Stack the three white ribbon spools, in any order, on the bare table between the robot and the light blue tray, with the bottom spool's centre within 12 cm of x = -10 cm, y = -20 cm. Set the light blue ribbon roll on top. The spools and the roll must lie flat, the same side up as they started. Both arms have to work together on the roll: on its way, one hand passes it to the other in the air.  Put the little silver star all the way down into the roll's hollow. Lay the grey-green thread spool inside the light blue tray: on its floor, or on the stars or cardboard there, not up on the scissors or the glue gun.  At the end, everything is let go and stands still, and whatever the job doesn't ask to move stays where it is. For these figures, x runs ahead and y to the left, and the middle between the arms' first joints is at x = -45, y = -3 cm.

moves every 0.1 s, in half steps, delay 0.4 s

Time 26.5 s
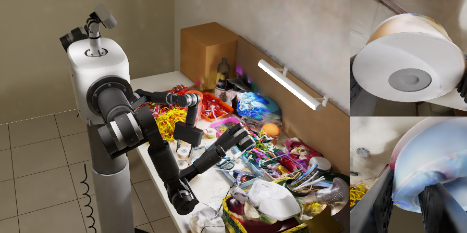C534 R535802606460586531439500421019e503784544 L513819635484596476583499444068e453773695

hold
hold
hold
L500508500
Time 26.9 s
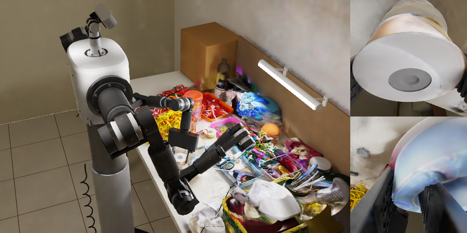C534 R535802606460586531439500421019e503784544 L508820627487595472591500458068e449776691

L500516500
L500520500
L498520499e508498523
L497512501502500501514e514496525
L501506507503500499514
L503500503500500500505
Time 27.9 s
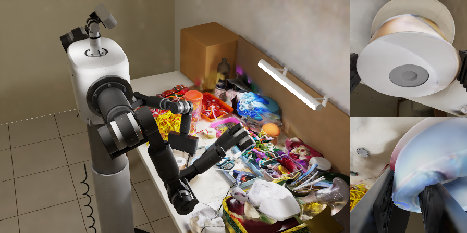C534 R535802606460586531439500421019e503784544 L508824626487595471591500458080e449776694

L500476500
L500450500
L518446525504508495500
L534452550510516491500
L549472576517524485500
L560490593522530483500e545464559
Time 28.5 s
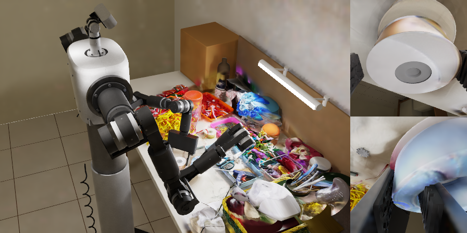C534 R535802606460586531439500421019e503784544 L508821627486595472590501457080e451775695

L562500603525530482500e540466561
L564500603523532481500
L562500603522530483500
L564500605523530481500
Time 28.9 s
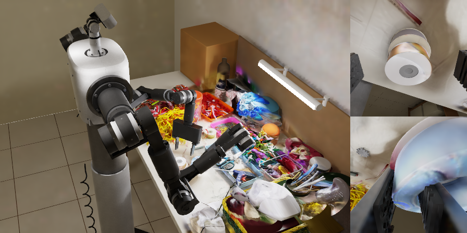C534 R535802606460586531439500421019e503784544 L515812637491598481583497444081e457770700

L562500604518530477500e491504548
L562502604514530475500e477518547
L554506597511528478500
L556504602513528477500
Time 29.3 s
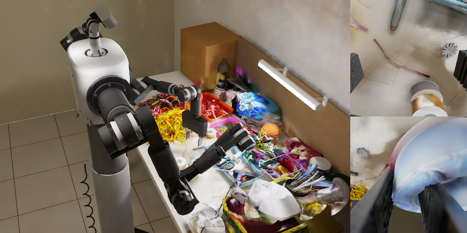C534 R535802606460586531439500421019e503784544 L528813658502600499566498425080e463764713

L554506601516530476500e464520552
L550508595517532474500e454532540
L526526553505516487500
L509538532
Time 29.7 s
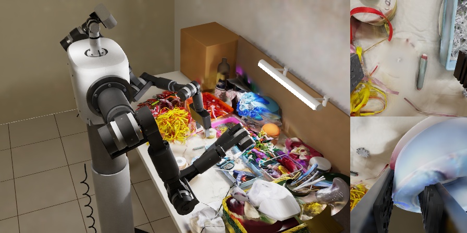C534 R535802606460586531439500421019e503784544 L542813679521597507545496411080e460765725

L505522515e488516482
L500506506e492514477
L498504495
hold
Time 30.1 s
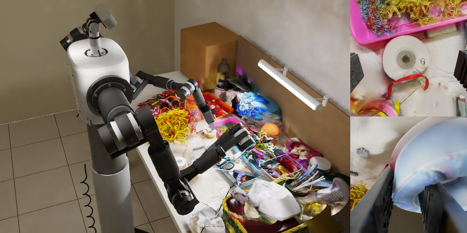C534 R535802606460586531439500421019e503784544 L551816696537592510528499404080e455768734

hold
hold
L502518494
L505538487
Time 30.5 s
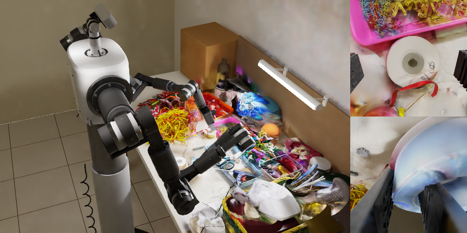C534 R535802606460586531439500421019e503784544 L551818697536593510529499404080e453770732

L502544490e486520464
L498542495e482524465
L496542494
L496540499
L497522501501500503475
L498506499501500503475e495506485
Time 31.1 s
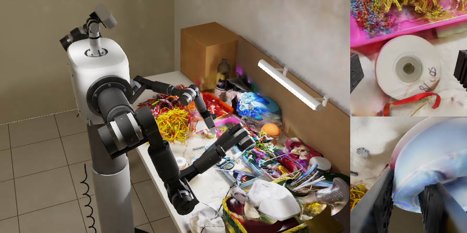C534 R535802606460586531439500421019e503784544 L553824696537592511528500404080e452772729

L501500498500500500489e494508487
L500502496498500499489
L500500500500500500489
hold
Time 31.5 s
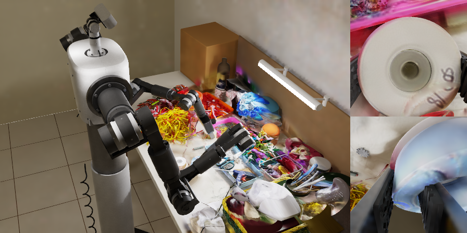C534 R535802606460586531439500421019e503784544 L552831696536593510529500404067e449775726

hold
L498476499
L498452499
L485446473499514497490
L471448448499528497490
L454460428500540500490
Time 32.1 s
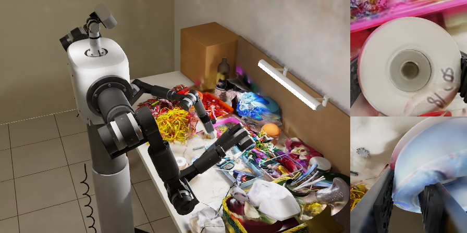C534 R535802606460586531439500421019e503784544 L552831695535593510529500404067e449775724

L444470413500550500490e474522483
L441478410500550500490e471528471
L440482403497548501490
L440482403498550499490
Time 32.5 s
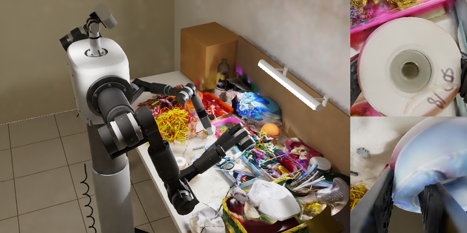C534 R535802606460586531439500421019e503784544 L548819687538593504514498401067e449775725

L440484407499550497490e479520466
L438490408500550500490e474524451
L436494401497550501490
L438498402497552501490
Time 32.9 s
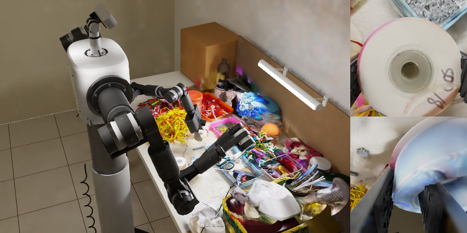C534 R535802606460586531439500421019e503784544 L535814668536593490475499403067e444779722

L438500406500550500490e486512449
L444500413501546498490e480516436
L444500409497542501490
L461500437499532502490
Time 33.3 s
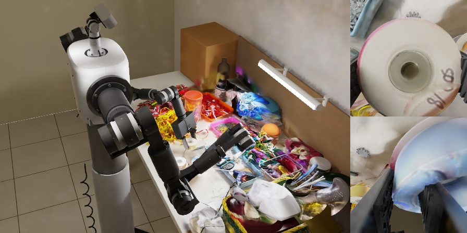C534 R535802606460586531439500421019e503784544 L523813650530593478444499417067e441782717

L475500460500522500490e487506458
L488500480500510500490e480510464
L494500489
hold
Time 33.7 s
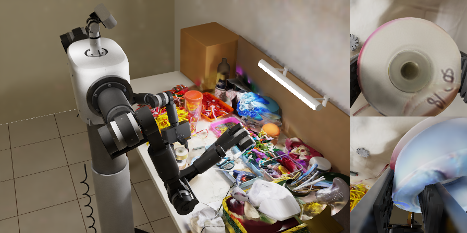C534 R535802606460586531439500421019e503784544 L509813630520593468416499446067e439784707

hold
hold
L500508500
L500516500
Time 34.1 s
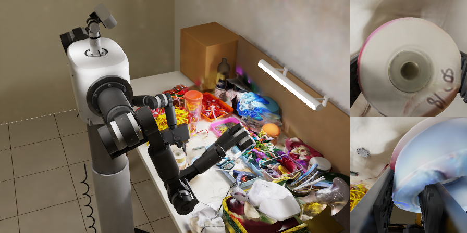C534 R535802606460586531439500421019e503784544 L507813626517592466412499452067e438784702

L500518500e476512480
L500520500e472512474
L496512494497498501514
L496504499500500500514
L498502499500500500505
L500500500e494502489
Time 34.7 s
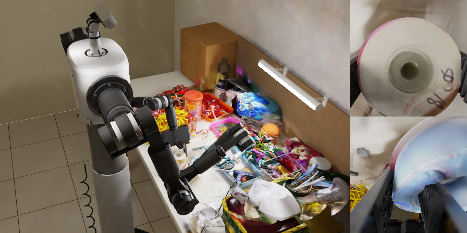C534 R535802606460586531439500421019e503784544 L508816626518593467412500452067e436785701

L502500501e496502490
L499500497
hold
hold
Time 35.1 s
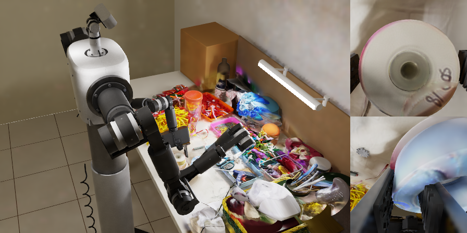C534 R535802606460586531439500421019e503784544 L507817626518592466412499452080e434786699

L502476501
L502450501
L513450516501486503493
L525460534505474504493
L533484546510454508481
L539502554512436513483
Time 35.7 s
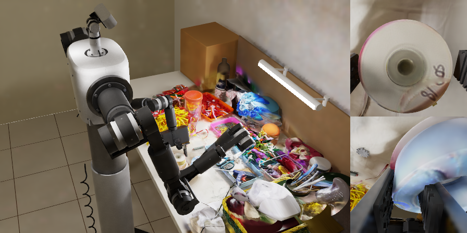C534 R535802606460586531439500421019e503784544 L506814626517593466412499452080e434786697

R484502519500508500490 L537512558511434515478
R467506539500516500490 L543516560512434513482
R442508563502522501490 L542516562507436516490e540476503
R429508581502528501490 L543514565503436519494e553470528
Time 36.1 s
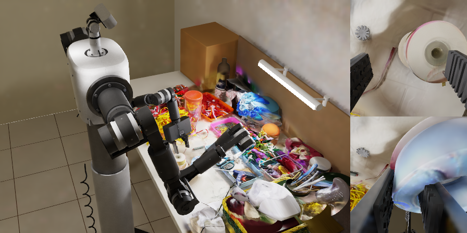C534 R535802606460586531439500421019e503784544 L511808633520595475425498433064e437784694

R422508587501526503490e418512534 L548514573503434519500
R423508585501526503490e424510523 L545514570501434518500
R441508561502520501490 L537516558501436518500e552464532
R455504542502512501490 L536516551502440516500e551462533
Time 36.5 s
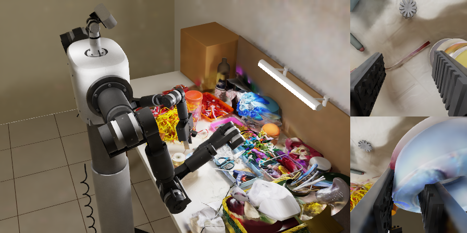C534 R528803615465586537427500431019e493787549 L521812647515599492475496403041e443779690

R476502523500506500490 L527524539503470508500
R491498507e520504476 L516532524
Re526504472 L504518510e506498528
R504504495 L498506506e506496522
